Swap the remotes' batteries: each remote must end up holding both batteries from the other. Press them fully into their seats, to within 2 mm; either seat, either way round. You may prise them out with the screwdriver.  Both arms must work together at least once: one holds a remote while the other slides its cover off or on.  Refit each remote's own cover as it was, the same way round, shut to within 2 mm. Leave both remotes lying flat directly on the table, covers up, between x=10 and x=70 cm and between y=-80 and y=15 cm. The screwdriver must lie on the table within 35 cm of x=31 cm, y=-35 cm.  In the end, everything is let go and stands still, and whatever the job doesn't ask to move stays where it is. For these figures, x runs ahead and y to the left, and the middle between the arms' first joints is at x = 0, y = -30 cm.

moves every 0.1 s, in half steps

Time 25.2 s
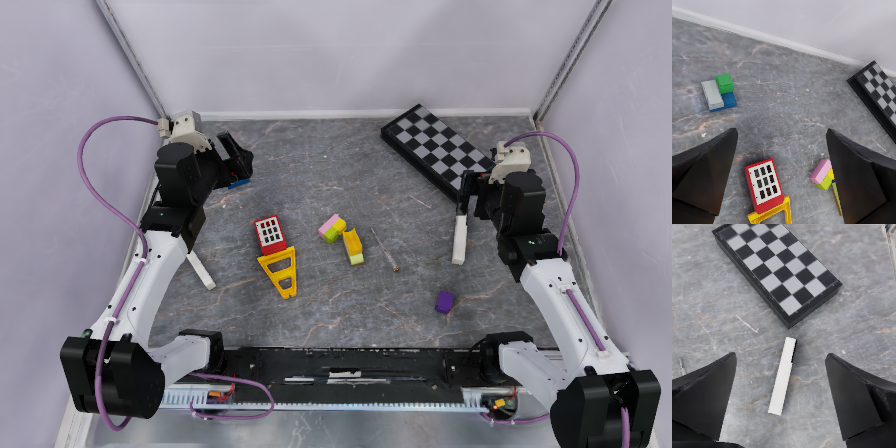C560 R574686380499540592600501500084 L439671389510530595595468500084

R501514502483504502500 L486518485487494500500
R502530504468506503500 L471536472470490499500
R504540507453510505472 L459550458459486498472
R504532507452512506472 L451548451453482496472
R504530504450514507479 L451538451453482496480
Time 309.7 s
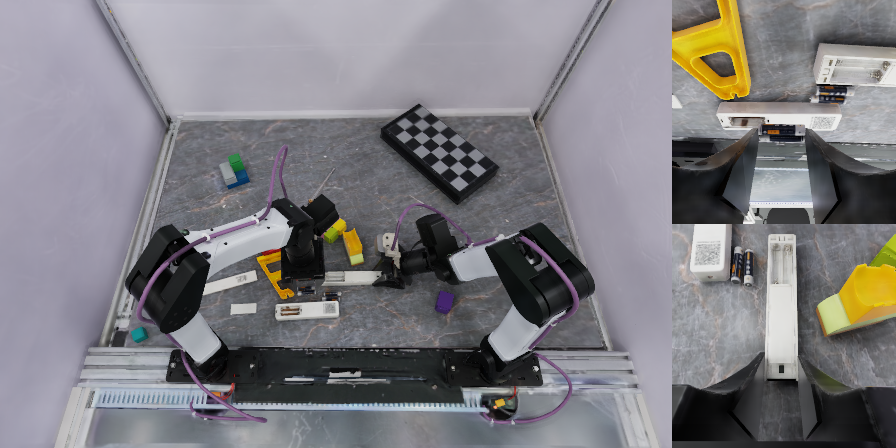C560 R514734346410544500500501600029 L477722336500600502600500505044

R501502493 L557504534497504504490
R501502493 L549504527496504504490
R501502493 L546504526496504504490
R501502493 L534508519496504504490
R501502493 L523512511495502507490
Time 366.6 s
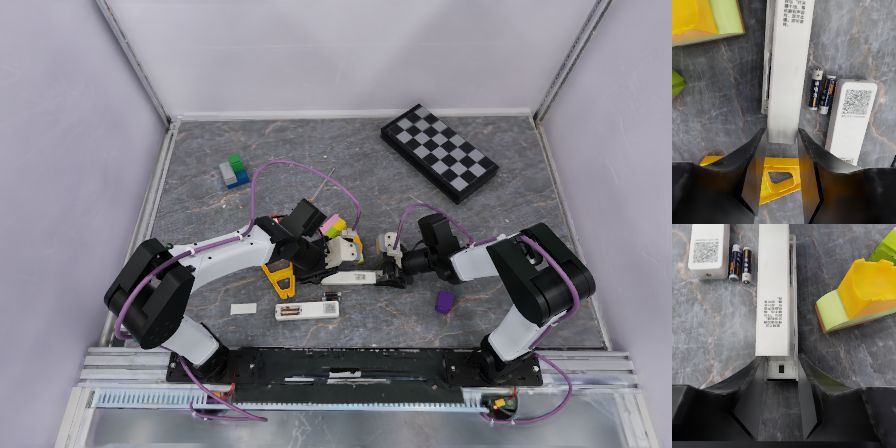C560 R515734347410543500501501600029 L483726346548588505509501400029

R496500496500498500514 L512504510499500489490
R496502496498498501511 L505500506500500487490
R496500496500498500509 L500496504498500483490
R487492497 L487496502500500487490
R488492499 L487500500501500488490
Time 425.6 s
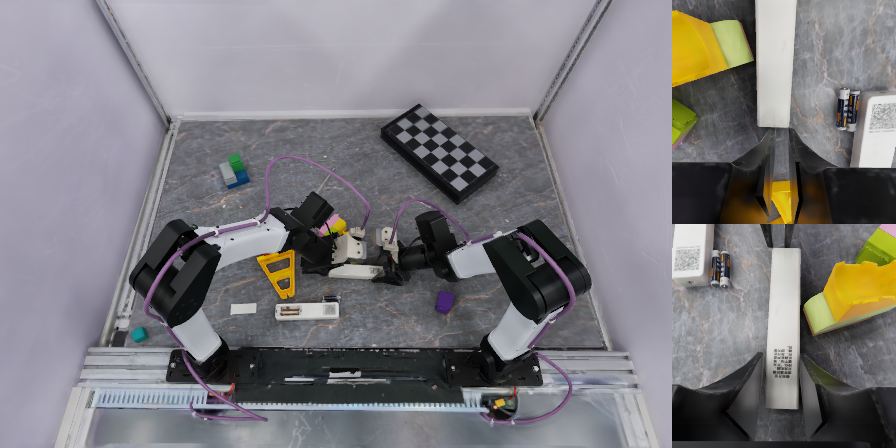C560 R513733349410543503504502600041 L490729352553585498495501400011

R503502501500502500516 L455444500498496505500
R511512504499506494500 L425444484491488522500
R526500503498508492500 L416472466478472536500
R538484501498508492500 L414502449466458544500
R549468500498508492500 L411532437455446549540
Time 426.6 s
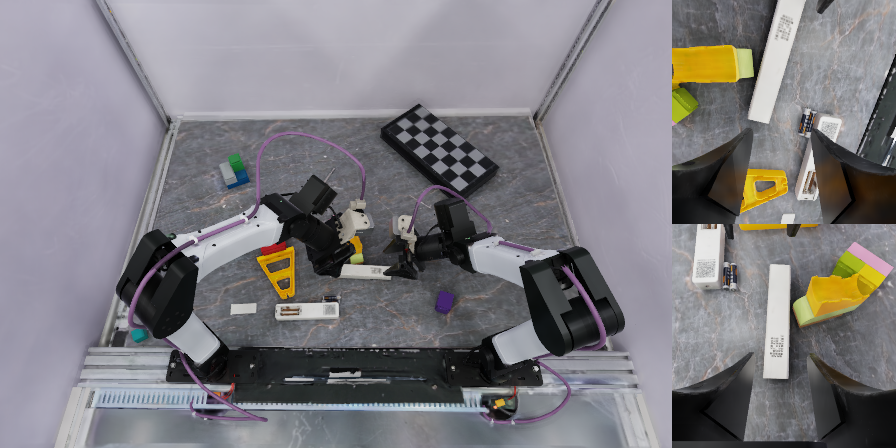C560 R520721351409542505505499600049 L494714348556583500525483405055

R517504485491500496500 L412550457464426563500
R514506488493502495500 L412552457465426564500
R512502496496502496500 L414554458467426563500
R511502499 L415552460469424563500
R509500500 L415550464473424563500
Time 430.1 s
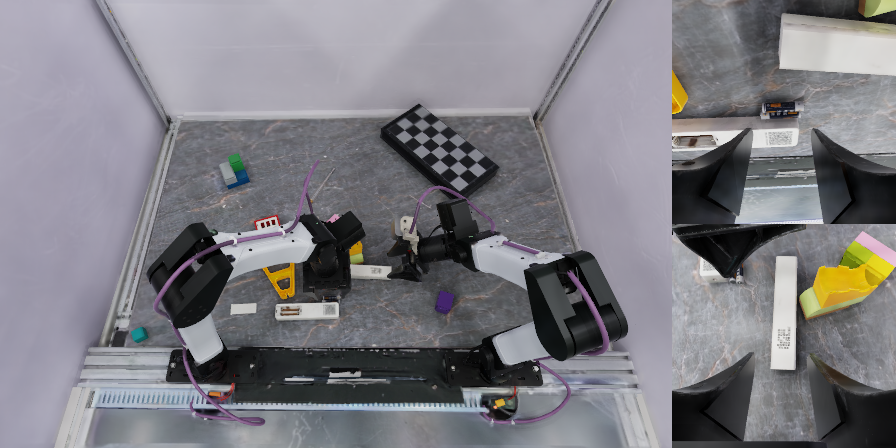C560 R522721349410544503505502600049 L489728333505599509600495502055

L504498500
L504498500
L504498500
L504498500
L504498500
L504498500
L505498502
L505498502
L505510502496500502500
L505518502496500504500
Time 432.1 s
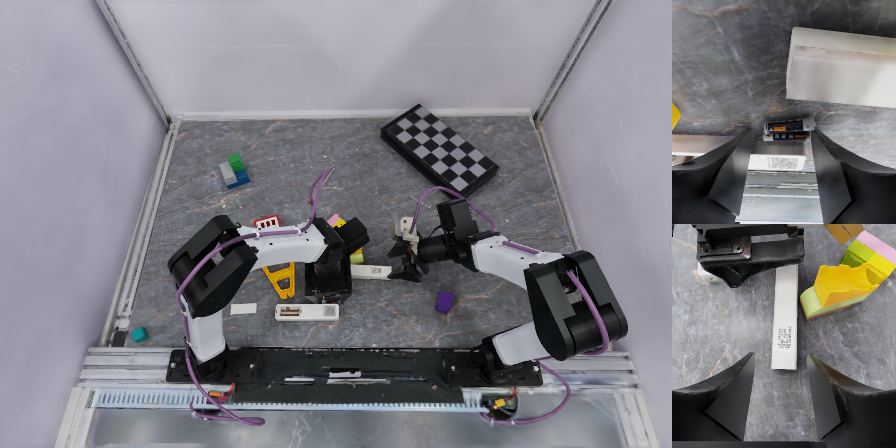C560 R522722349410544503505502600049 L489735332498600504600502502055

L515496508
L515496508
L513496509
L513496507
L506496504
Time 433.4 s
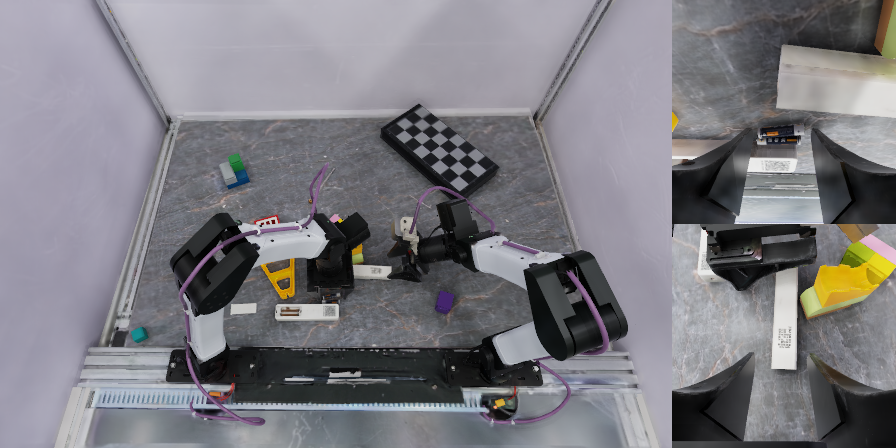C560 R522722349410544503505502600049 L490735335499600504600501504055

L495500527500492500500
L496500529500492500500
L496500520
L496500509
hold
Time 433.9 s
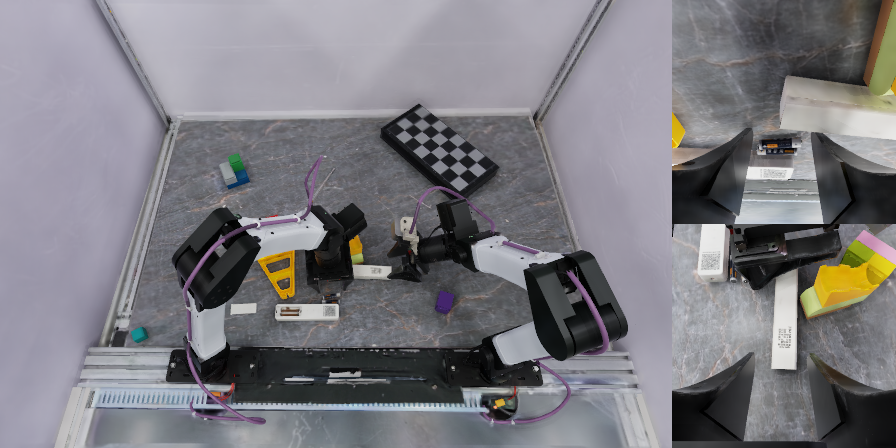C560 R522722349410544503505502600049 L490735340500600505600500509055

L497500495
L497500495498500501469
L498500496500500500469
L498500496500500500478
hold
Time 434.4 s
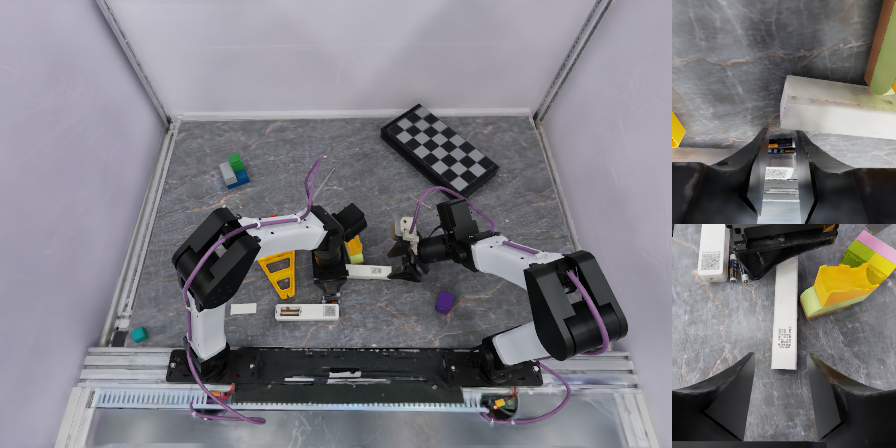C560 R522722349410544503505502600049 L490735340500600505600500509024

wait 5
L496500493500502500500
L497500490
L497500486498504501500
L498498483
L502498481500506500500
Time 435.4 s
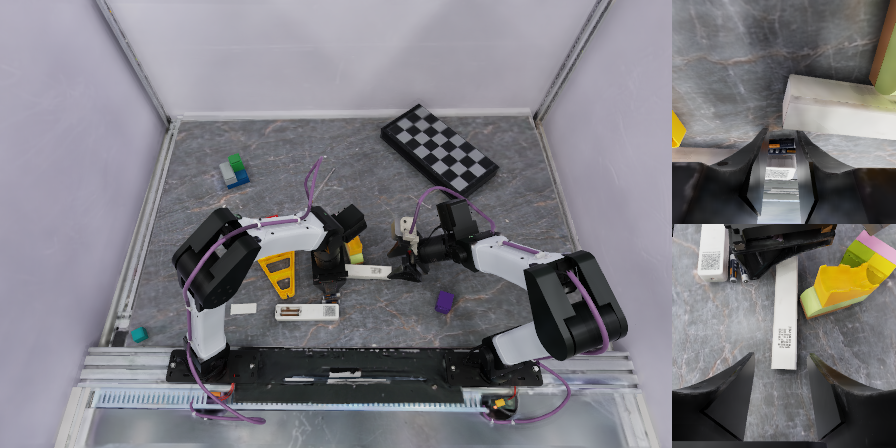C560 R522722349410544503505502600049 L489735339499600504600501508024

L500498478500506500500
L500496482
L499496485
L499496489
L500496491
L499496498
L499496503502500499500
L500496504
L500496504
L500496504
L500496504
L500496504
L500496504
L499496503
L501496502
L501496502
L501496502
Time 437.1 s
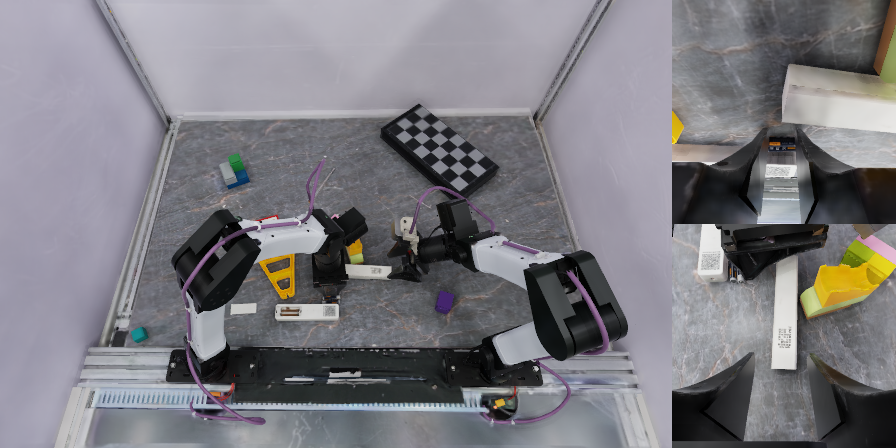C560 R522722349410544503505502600049 L490735337499600504600501507024

hold
hold
hold
hold
hold
L500500500500500500534
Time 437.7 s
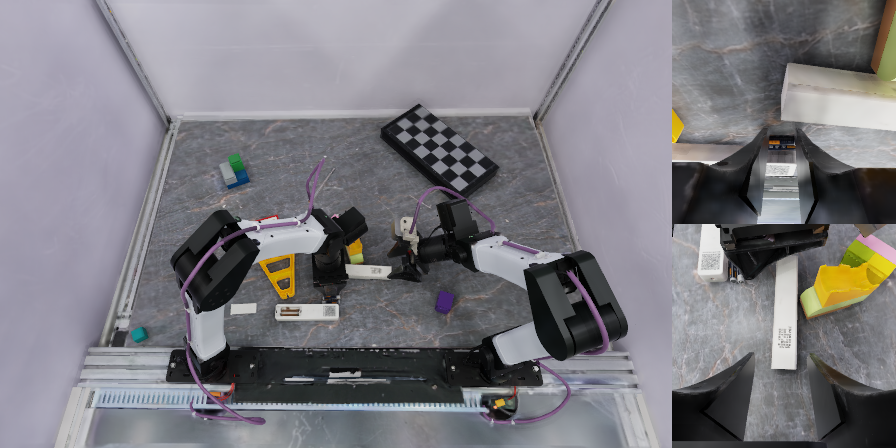C560 R522722349410544503505502600049 L490735338499600504600500507029

L500500500500500500534
L500500500500500500525
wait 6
L501500493498502501500
L501502488
L502502481498506501500
L500502478499506503500
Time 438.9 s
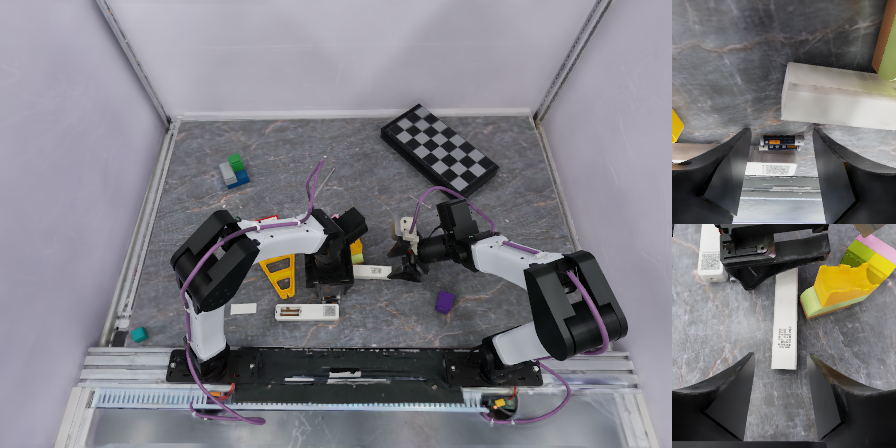C560 R522722349410544503505502600049 L490735337499600504600501506058

L501502479499506503500
L501502479499506503500
L501502479
L498502483498504501500
L499502485
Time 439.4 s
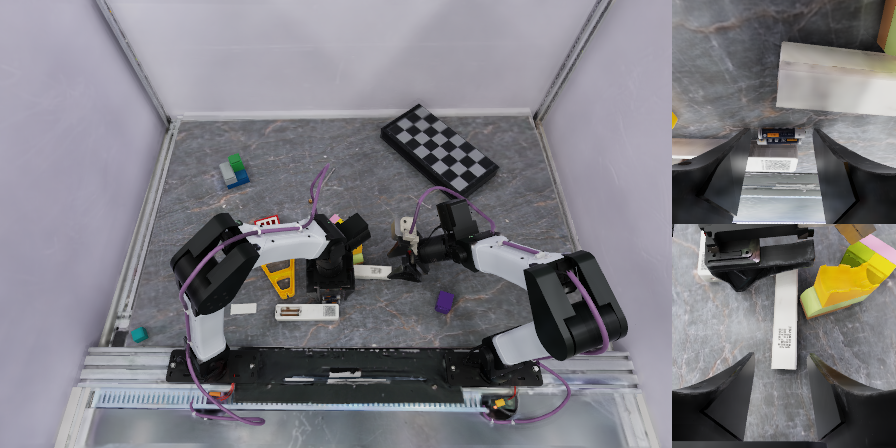C560 R522722349410544503505502600049 L490735334499600504600501503058

L498500492
L499502494
L499502494
L499502494
L500502496
hold
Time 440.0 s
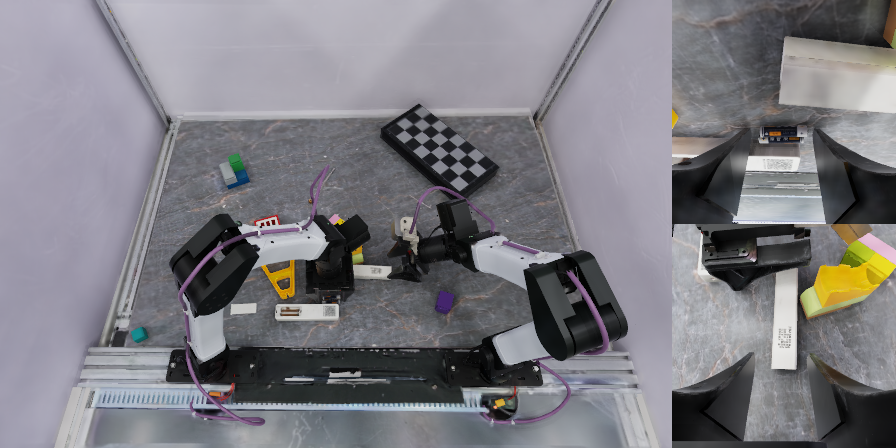C560 R522722349410544503505502600049 L490735333499600504600501502058

hold
hold
hold
L500500500500500500476
L500500500500500500476
L500500500500500500482
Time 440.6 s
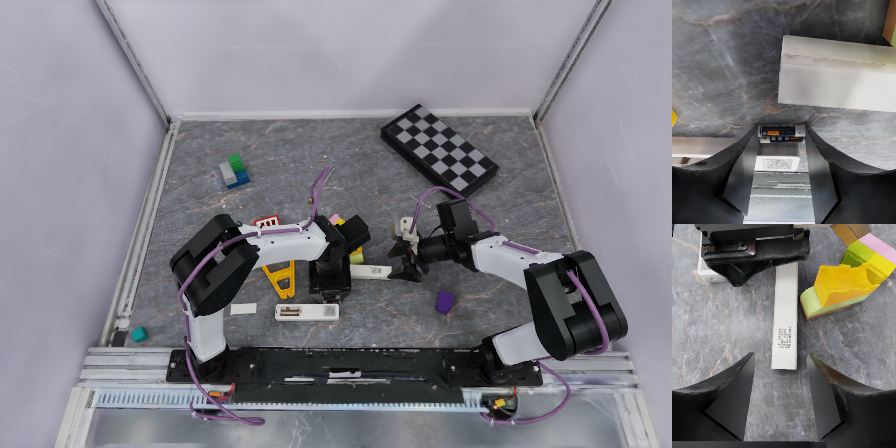C560 R522722349410544503505502600049 L490735333499600504600501502044

L500500500500500500492
L500500500500500500492
L500500500500500500492
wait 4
L499484503503500496490
L500470504507498492490
L496450504511498486490
L494436505515496481490
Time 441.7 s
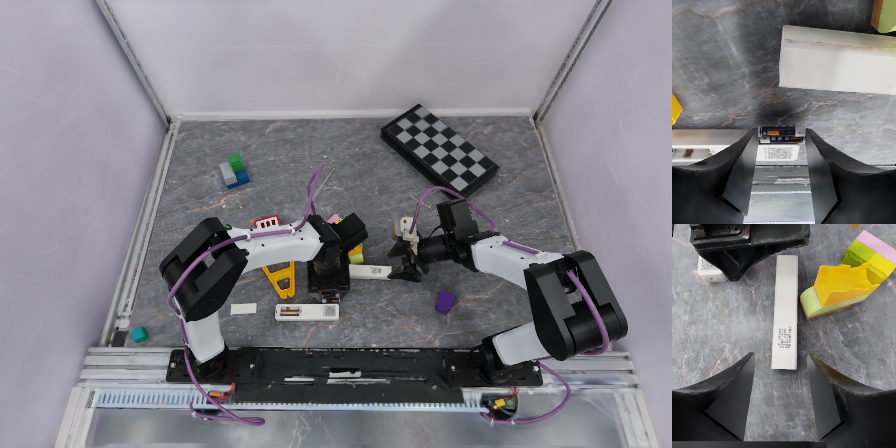C560 R522722349410544503505502600049 L490731333503600507600497502044

R471500487501498497507 L476448496511498486490
R445500476502494495507 L460468491507498492490
R431500470504494494505 L450488485
R425500470504496496500 L440500483
R428500476507504496500 L437500482501500502490
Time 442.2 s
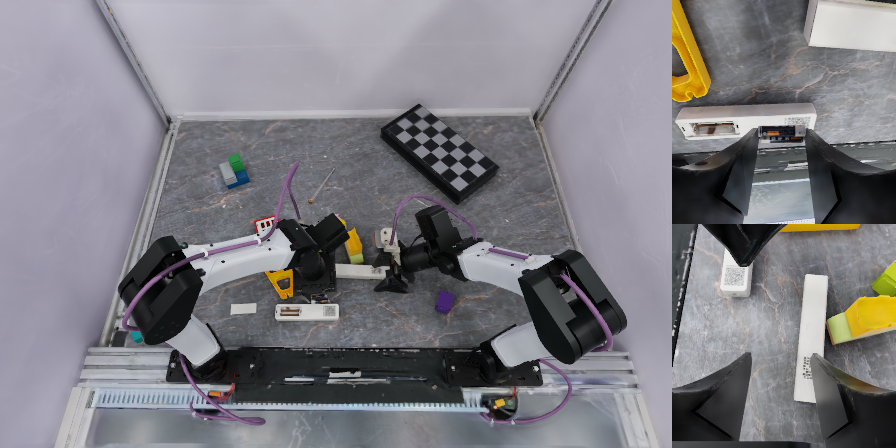C560 R512723341412547495497504600056 L482724330509599512600491502044

R430500481508506498500 L437500482
R428500478507508501500 L437498480
R432500480506510504500 L443498484501502502490
R434500479504510504500 L445502483
R452496493505510506500 L458504487
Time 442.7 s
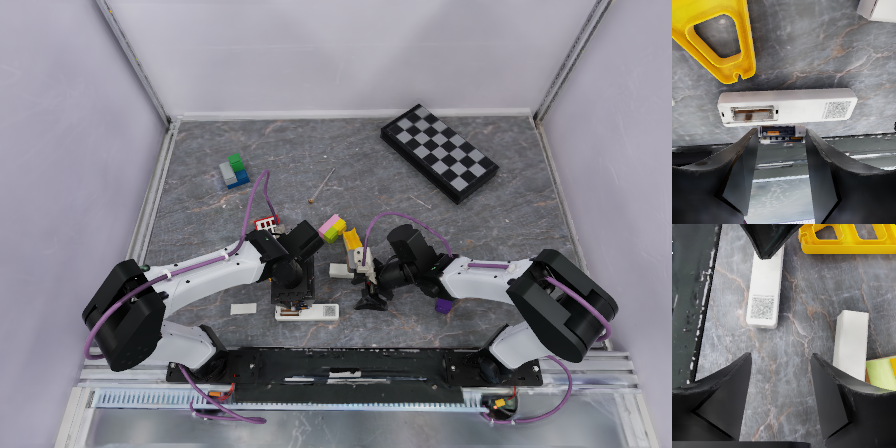C560 R501726331413549492493504600056 L472723326510598514599490502044

R457492499506512508500 L468508494
R464490500506512508500 L477510498
R464492495506510508500 L480512501
R465492493506508508500 L483510502
R470492499506508508500 L487508502
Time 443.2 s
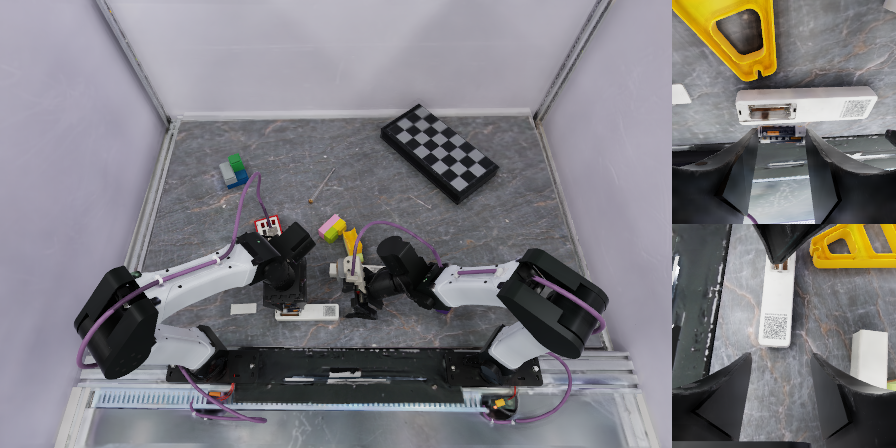C560 R496727327413548493495504600056 L468724325509599514600491501044

R475490504506508508500 L489506501
R475488504506508508500 L491506500
R475488504506508508500 L492506502
R476490501506506508500 L490506503
R478490504506506508500 L493508504
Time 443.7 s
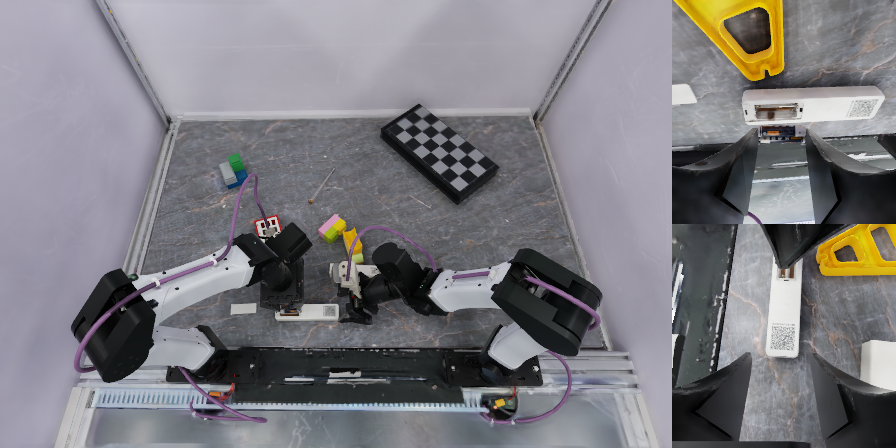C560 R493727325412547493495505600056 L466724325509599514600491501044

R484488508505506506500 L495506503
R486486512505506506500 L497506504
R488486513505506506500 L499504503
R487486513508506507500 L500504504
R488486513508506507500 L500504504
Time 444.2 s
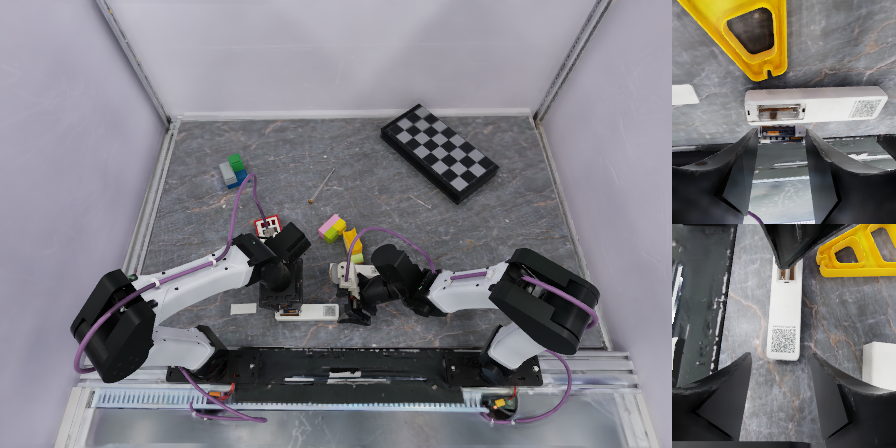C560 R492727325412547494496505600056 L466725325508599513600491501044

R489486510507504505500 L500504504
R493492508504504504500 L501504502
R496494504 L501504502
R499496503 L500504500
L500504500
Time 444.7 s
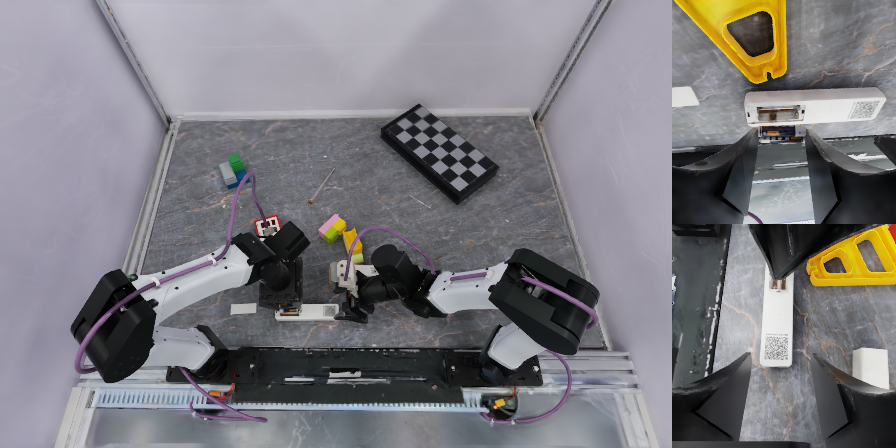C560 R491726326411545498498501600056 L466725325509599513600491501044

hold
hold
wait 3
R491512496
R486524494500502500500
R486526494
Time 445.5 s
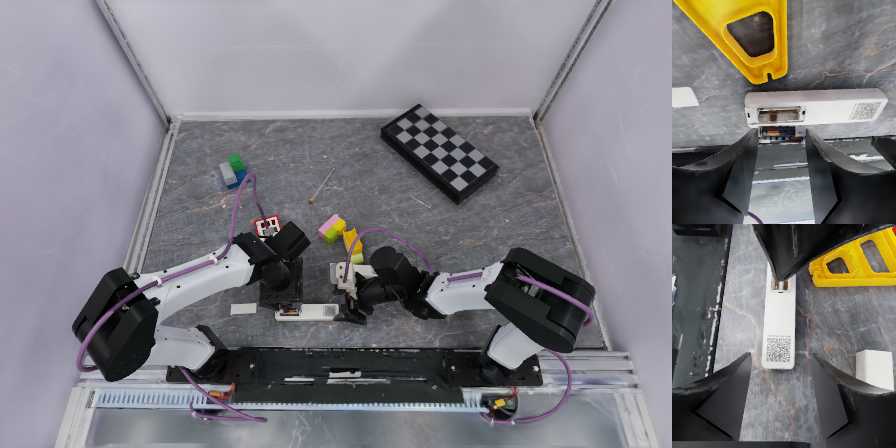C560 R490727325411545497498502600056 L466725325509599513600491501044

R487530496
R487522502
R487518504501504502500
R491514504
R493512504
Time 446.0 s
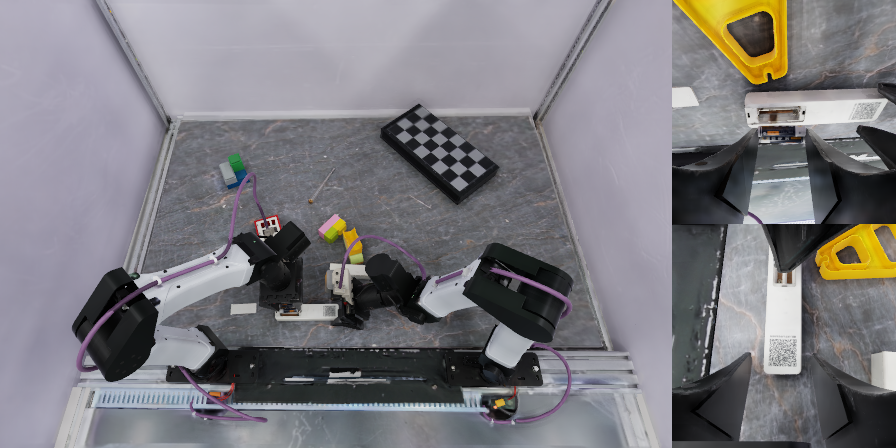C560 R489732325411546498499502600056 L466725325509599513600491501044

R493512504
R495518503
R496520502
R498514501
R496506502
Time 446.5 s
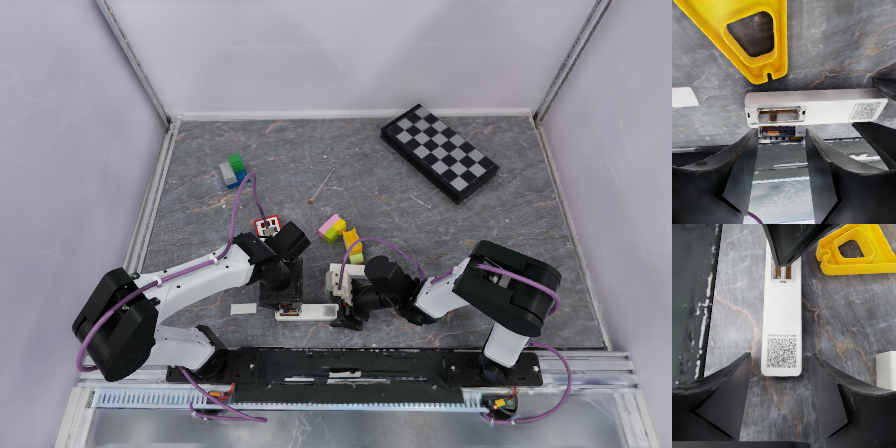C560 R488734325411546499500502600056 L466725325509599513600491501044

R496502502
R496502502
R498504501
R498504501
R498504501
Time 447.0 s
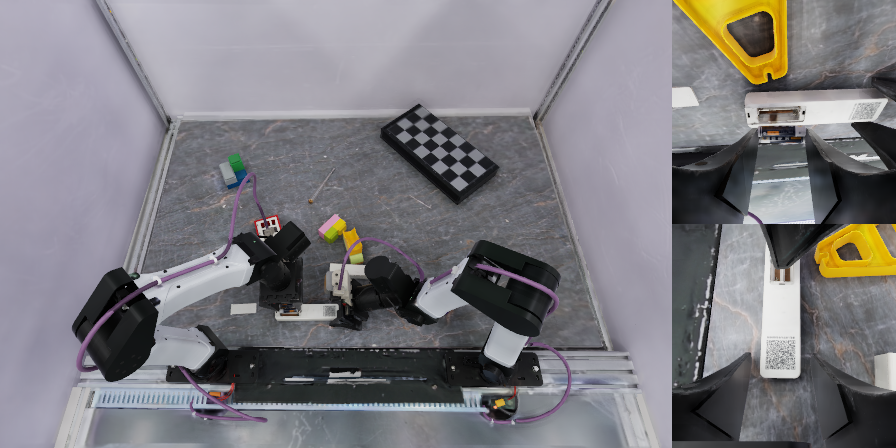C560 R488734325411545499500502600056 L466725325509599513600491501044

hold
R498500501501500502469
R498498501501500502469
R498498501501500502477
R500498500500500500490
